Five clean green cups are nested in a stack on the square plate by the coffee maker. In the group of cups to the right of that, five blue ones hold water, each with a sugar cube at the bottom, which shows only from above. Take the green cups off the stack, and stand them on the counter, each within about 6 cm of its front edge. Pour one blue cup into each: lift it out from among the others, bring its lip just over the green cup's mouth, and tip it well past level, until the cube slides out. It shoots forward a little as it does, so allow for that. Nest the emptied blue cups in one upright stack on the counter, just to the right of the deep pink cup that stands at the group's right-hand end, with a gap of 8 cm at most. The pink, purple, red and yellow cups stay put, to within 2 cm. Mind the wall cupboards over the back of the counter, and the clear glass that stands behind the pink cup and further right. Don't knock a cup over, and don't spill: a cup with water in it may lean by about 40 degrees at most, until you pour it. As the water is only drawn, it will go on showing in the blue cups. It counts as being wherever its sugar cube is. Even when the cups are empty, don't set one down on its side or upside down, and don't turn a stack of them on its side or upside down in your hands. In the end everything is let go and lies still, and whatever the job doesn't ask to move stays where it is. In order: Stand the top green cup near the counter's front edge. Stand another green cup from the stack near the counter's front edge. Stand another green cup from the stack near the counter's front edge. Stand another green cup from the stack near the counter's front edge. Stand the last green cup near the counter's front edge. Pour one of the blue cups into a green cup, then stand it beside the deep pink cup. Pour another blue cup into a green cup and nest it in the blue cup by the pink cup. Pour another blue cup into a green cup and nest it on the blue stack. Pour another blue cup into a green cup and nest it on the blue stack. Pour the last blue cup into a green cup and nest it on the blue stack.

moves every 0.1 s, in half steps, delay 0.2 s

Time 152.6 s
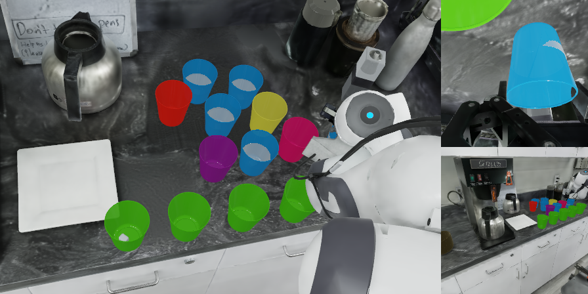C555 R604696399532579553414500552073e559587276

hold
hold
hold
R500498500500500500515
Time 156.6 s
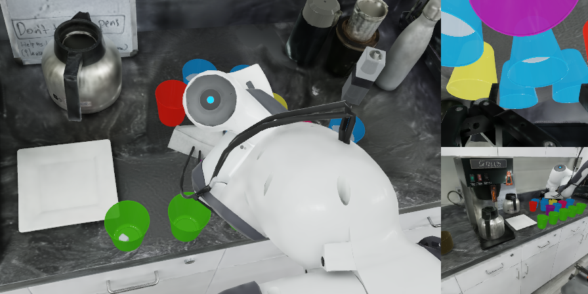C555 R533687399519578559405499532088e537580266

R498516497
R500512497
R504508499
R504508499
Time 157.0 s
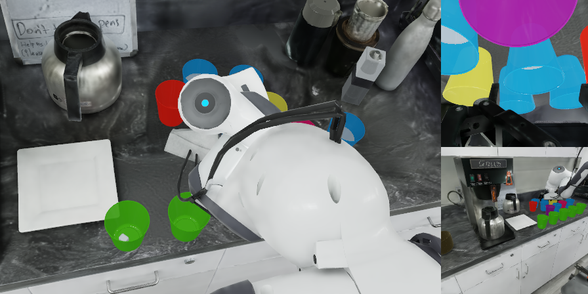C555 R531689398519579559405499531088e536581266

R504508499
R503508498
R502506499
hold
hold
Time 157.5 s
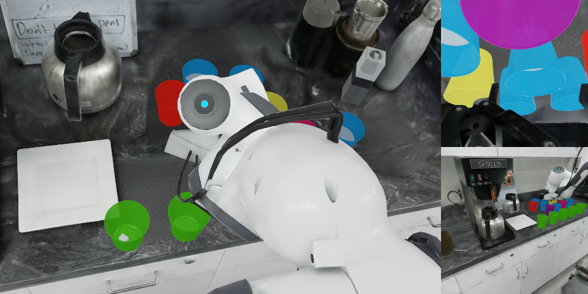C555 R532690398519579558405500531088e536581266

hold
hold
hold
hold
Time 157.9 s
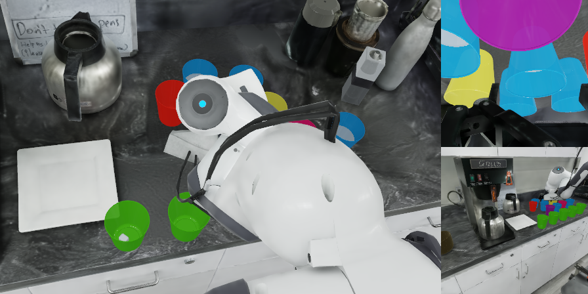C555 R532691398520579558405501532088e535581267

hold
R503512510
R504520519
R507524522
R507526527
R507524527
R506522525
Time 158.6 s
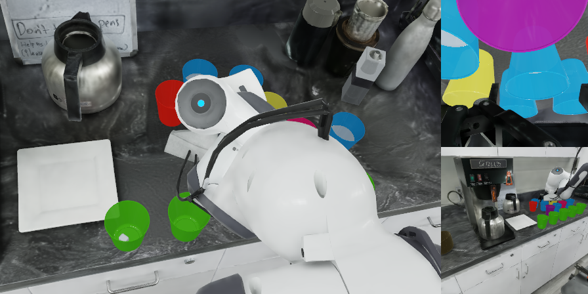C555 R532692400521579558405502532088e535582268

R503520525
R501518522502500506500
R499518523502500506500
R498518521503498508500
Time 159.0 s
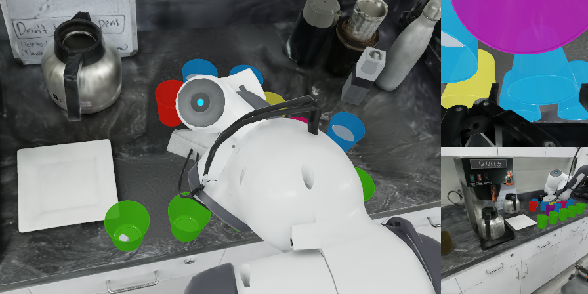C555 R534695402523579558405503532088e534585271

R497514517503498508500
R497510512503498508500
R497504510502498506500
R496502508502498506500
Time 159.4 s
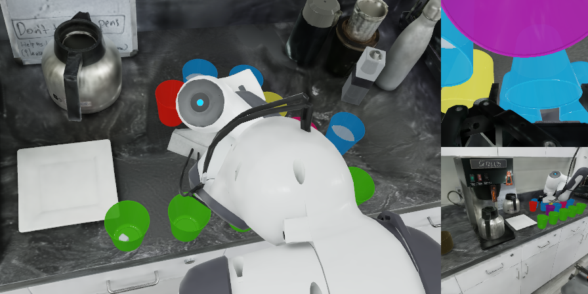C555 R534697404523578558405503532088e533587273

R498500507502498506500
R498502507500498507500
R499502506500498507500
R500504503
